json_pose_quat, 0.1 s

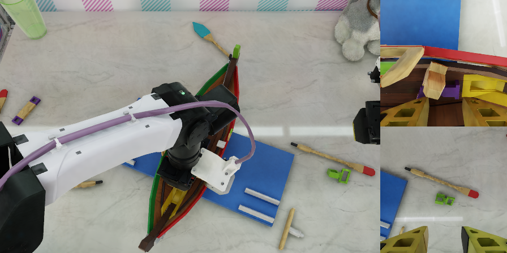R 272 -306 187, 24 0 -97, 0 -100 0, 29. L 237 32 77, -1 2 -100, -92 39 2, 29. Camera 12 2 714, 46 3 -89, 1 -100 -2
{"right": {"position": [0.272, -0.306, 0.187], "rotation": [0.001, 0.993, 0.001, 0.119], "gripper": 0.029}, "left": {"position": [0.237, 0.032, 0.077], "rotation": [0.003, -0.551, 0.834, 0.011], "gripper": 0.029}}

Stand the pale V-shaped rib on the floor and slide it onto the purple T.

{"right": {"gripper": 0.030}, "left": {"position": [0.235, 0.033, 0.080], "rotation": [-0.001, -0.551, 0.834, 0.012]}}
